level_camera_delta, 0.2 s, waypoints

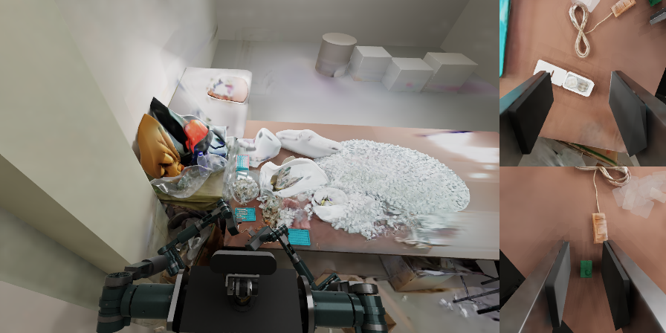R 46 1262 528, -32 89 33, 71 0 71, 22. L -47 1232 579, 25 97 -2, 24 -8 -97, 40. Camera 1278, 2 75 66, 100 -3 0

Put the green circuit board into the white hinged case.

R500500500500500500501 L502498508494469507499
